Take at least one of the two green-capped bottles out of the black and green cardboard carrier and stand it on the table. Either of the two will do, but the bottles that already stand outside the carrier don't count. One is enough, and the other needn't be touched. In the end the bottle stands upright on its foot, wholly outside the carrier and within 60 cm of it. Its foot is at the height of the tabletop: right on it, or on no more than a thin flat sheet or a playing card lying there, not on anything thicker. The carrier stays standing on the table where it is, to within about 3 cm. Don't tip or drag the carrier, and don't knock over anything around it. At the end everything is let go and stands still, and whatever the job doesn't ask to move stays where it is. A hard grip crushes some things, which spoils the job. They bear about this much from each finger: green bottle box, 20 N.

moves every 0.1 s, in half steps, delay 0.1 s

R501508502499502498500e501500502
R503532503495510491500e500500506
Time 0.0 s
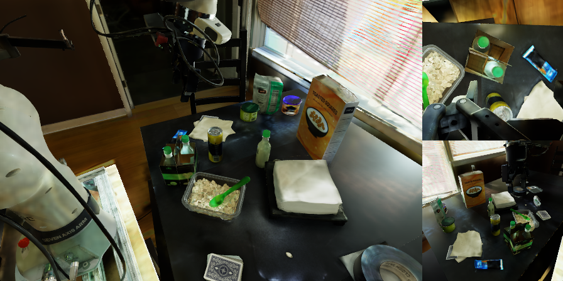C540 R474573388469595501464487592087e410468313

R507562506489522483500e501500513
R507594508486534475500e501500519
R505616507483542468500e503500525
R501624502486546465500e504500526
R497620497491546465500e501500525
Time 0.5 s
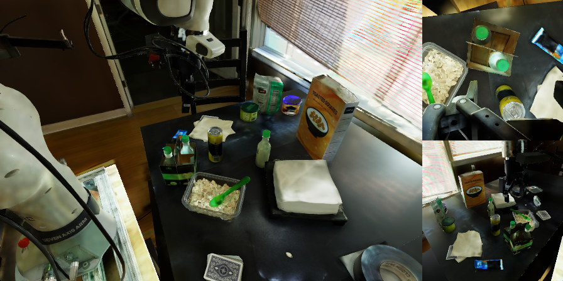C540 R475587390481598500478496597087e411468315

R492604495494542468500e500500522
R492580490498536473500e498500518
R495552491501526480500e496500512
R500528494499516487500e496500506
R504510494499510492500
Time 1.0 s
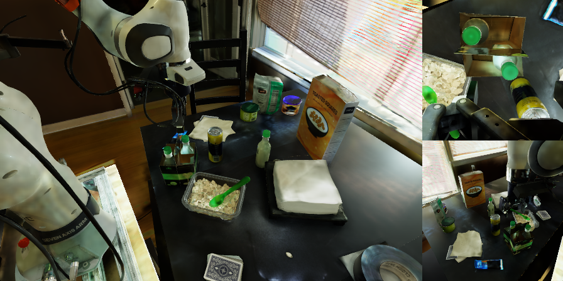C540 R473604390497600500499500600087e411468319

R507502497499506496500
R507500497
R507500497
R507500497
R506500498
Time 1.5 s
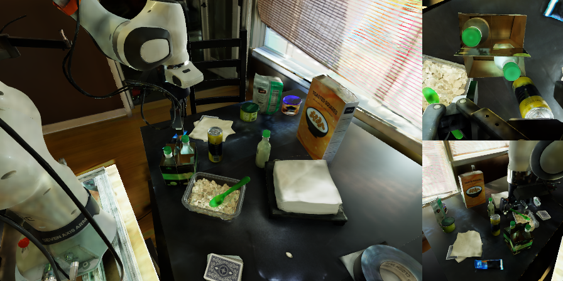C540 R473605390499600500502500600087e411468319

hold
hold
hold
hold
R499526503500500500478
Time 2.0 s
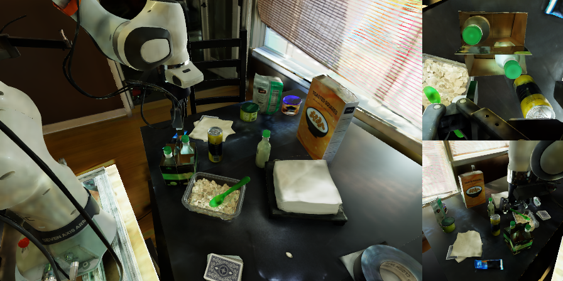C540 R474605390499600500503500600087e412468320

R498548505500498500478
R498562505500498500480
R495564504501498502490
R497558503501500502477
R499548503499500503479
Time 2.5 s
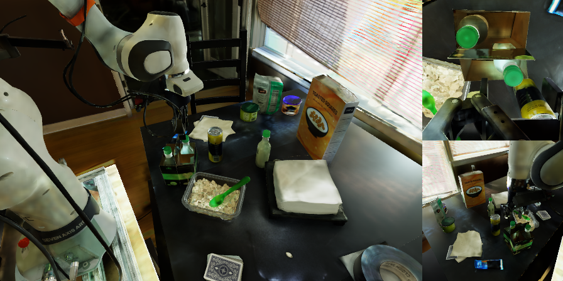C540 R473612390501600500502500600065e417468323

R498538501499500503479
R498530501501500502487
R499526503
R501524502
R500524500
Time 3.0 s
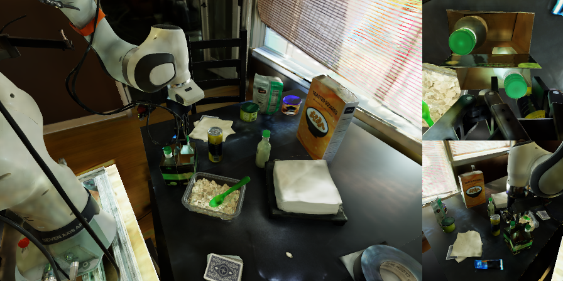C540 R473618391500600500502500600043e423469327

R499522498
R497516499
R497510499
R499506498
hold
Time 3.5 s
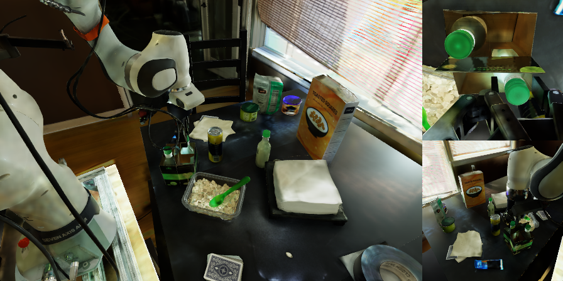C540 R473621391500600500502500600043e426470329

hold
hold
R500500500498500501460
R500498500498500501460
R502496499500500500460
R502494499500500500468
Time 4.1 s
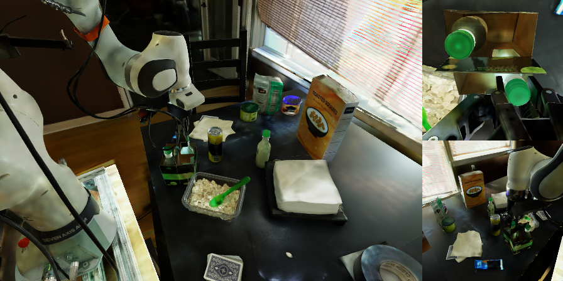C540 R473621391500600500502500600028e426470329

R502478499500500500475
R502462499500500500475
R502440499500500500475
R500420500
R498404501
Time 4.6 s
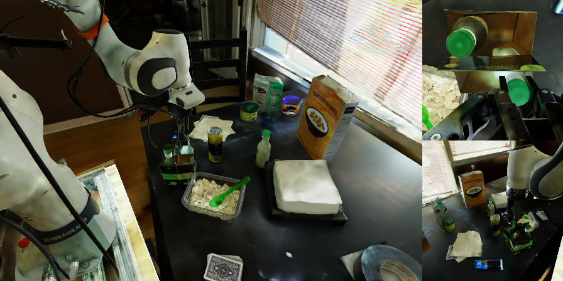C540 R474619390500600500503500600025e424469328

R496396501
R492394501
R492394501
R492396501
R492398501
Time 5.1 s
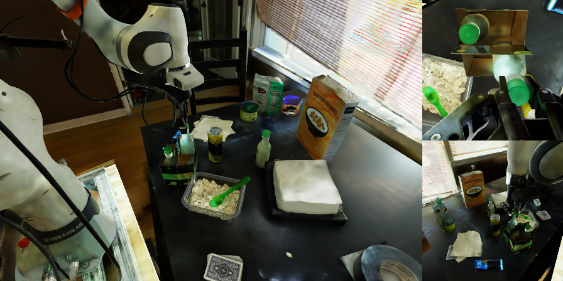C540 R474605390501600499504501600025e412468321

R491398504503496503490
R489398504503496503490
R487420505503494503490
R487444505504494505490
R485464506504494505490
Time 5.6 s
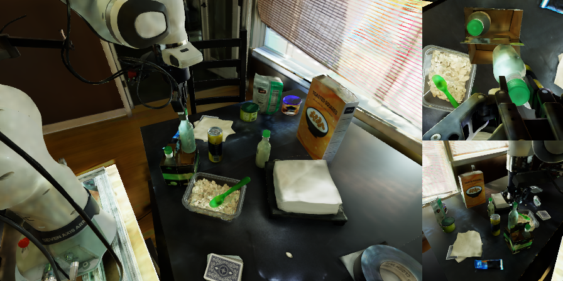C540 R475592390502600498504502600025e403469314

R485476506505494507490
R485478506505494507490
R485478506505496507490
R490480506504496505490
R493482505
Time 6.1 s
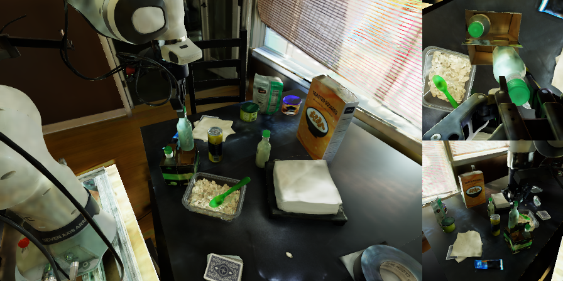C540 R474590390500600499503501600025e402469313

R497490503
R496496501
hold
hold
R500504500
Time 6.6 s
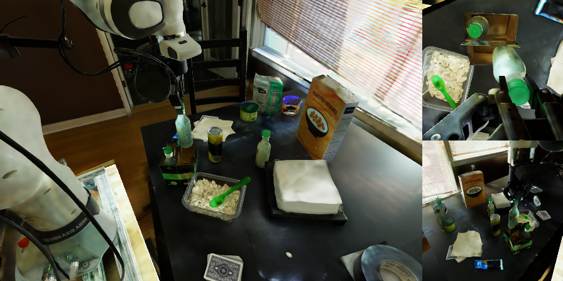C540 R473588391500600500501500600025e401469312

R500504500
R500504500
R500504500
R500504500
R500504500
R500504500
R505504524
R508504548
R513510577
R517516599
R521520603
R525542598
R529560590
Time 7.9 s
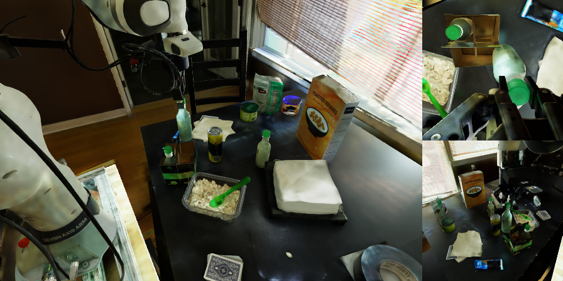C540 R473590402498600500501500600025e409468318

R529566579
R527580563
R524588551
R522588541
R518584529
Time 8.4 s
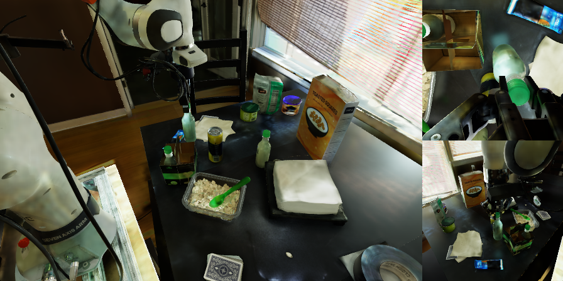C540 R475602412498600499501501600025e424470329

R516572524
R514560520
R514546518
R513536516502502495490
R512528515502502495490
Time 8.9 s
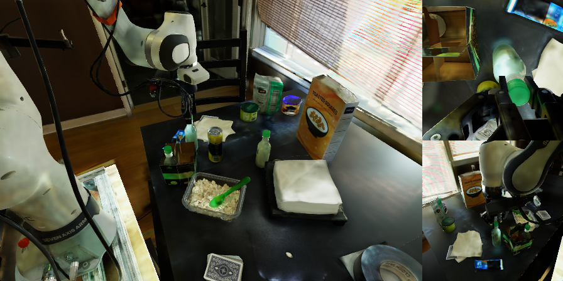C540 R475615414497600499501501600025e434473336

R512524515502502495490
R511516513504500494490
R511514513504500494490
R510514513504500494490
R509516512502502495490
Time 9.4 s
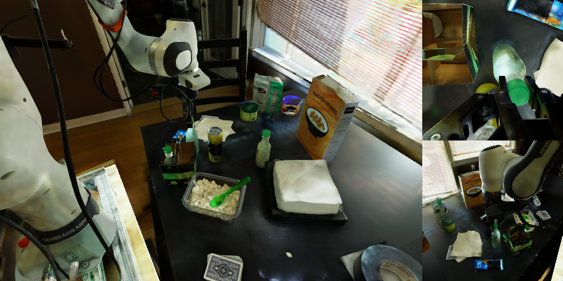C540 R476619414498600499501501600025e438474339

R507516512
R507510512
R508506514504500494490
R508502514504500494490
R506500515504500494490
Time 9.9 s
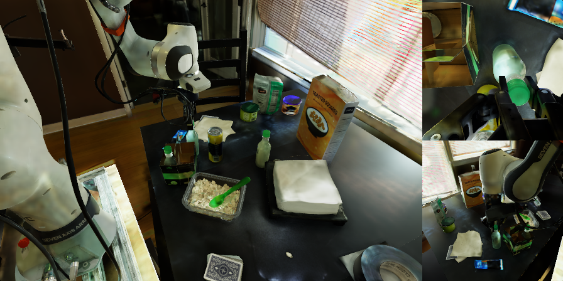C540 R476622414498600498502502600025e439475340

R505500513504500494490
R502500512
R502500506
hold
hold
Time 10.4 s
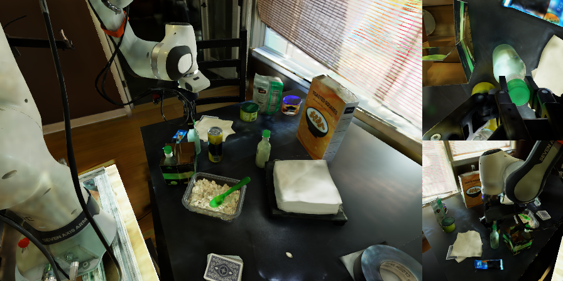C540 R477622416500600500502500600025e440476340

R502498499500500500523
R499496498500500500523
R499466498500500500540
R499436498498500501534
R496392495498500501540
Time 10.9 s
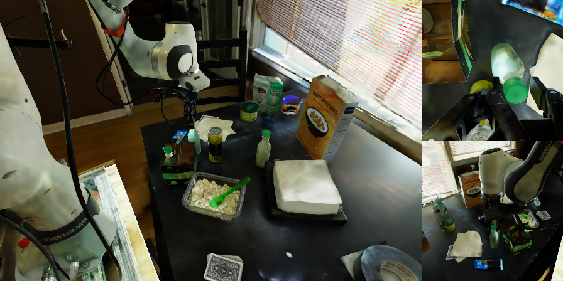C540 R478620417501600501502499600044e438475339

R491358488497498503539
R487382484497496503530
R488422479497496503522
R486468475497496503514
R484498476496496506505
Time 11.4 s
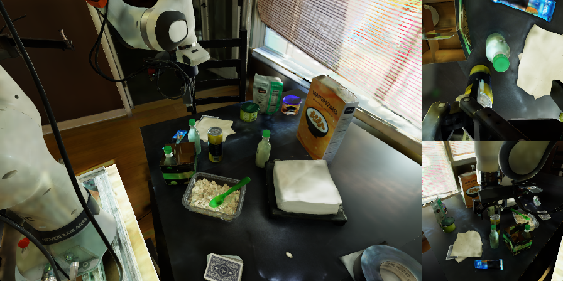C540 R479601419503600502504498600085e427470332

R485510478497496508500
R485510478497496508500
R490506485496496506500
R494502490
R497498497
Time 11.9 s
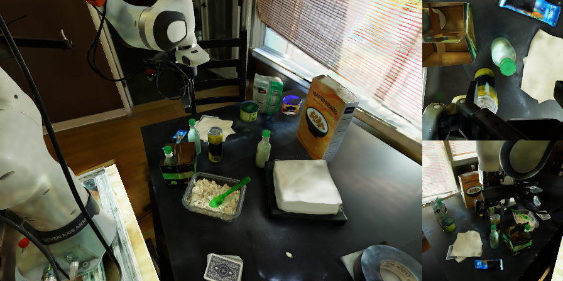C540 R477602416500600500502500600087e426470331

R498496501
R500496500
R501496502
R503496501
hold
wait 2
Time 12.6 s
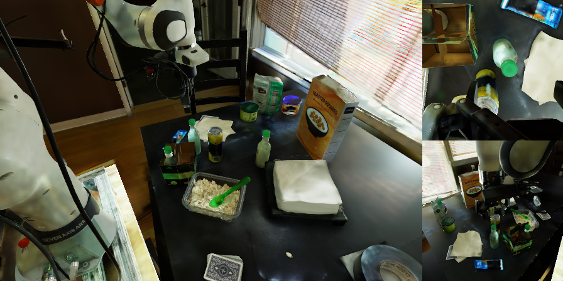C540 R477602416500600499502501600087e426470331

hold
hold
hold
hold
hold
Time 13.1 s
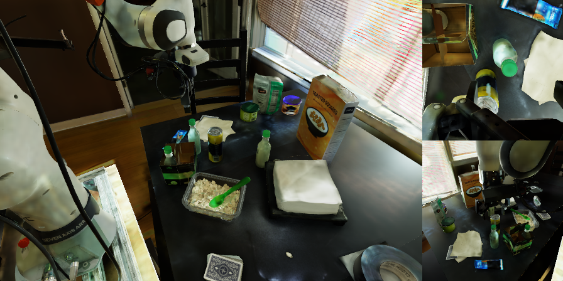C540 R477601416500600500502500600087e426470331

hold
hold
hold
hold
hold
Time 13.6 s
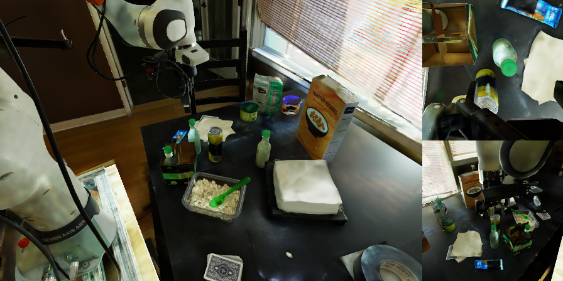C540 R477601416500600500502500600087e426470331

done
